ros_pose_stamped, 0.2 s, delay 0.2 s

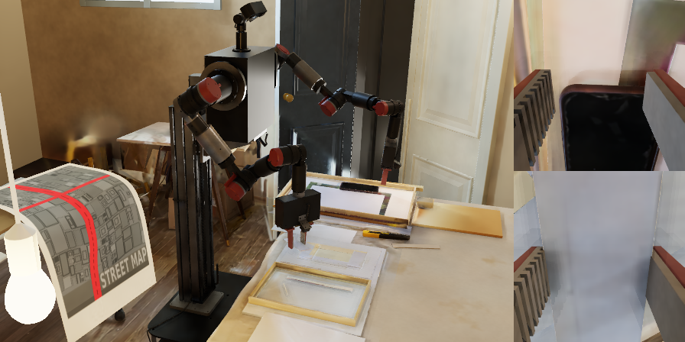R 381 -396 49, -1 0 -100, -61 -79 0, 40. L 565 196 69, -9 0 -100, 9 -100 0, 39. Base. Head 0 58. Camera 795 -1903 853, -32 88 -34, 94 34 0
right_pose: {position: {x: 0.3812, y: -0.3957, z: 0.0488}, orientation: {x: -0.947, y: 0.321, z: 0.004, w: 0.001}}
right_gripper: {position: 0.0396}
left_pose: {position: {x: 0.5654, y: 0.1965, z: 0.0692}, orientation: {x: -0.998, y: -0.047, z: 0.046, w: 0.000}}
left_gripper: {position: 0.0394}
base: {forward: 0.0000, left: 0.0000, turn_left: 0.000}
head: {pan: 0.000, tilt: 1.012}

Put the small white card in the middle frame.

right_pose: {position: {x: 0.3977, y: -0.4264, z: 0.0899}, orientation: {x: -0.946, y: 0.323, z: -0.003, w: -0.002}}
right_gripper: {position: 0.0345}
left_pose: {position: {x: 0.5653, y: 0.1968, z: 0.0690}, orientation: {x: -0.998, y: -0.047, z: 0.046, w: 0.000}}
left_gripper: {position: 0.0400}
base: {forward: 0.0000, left: 0.0000, turn_left: -0.001}
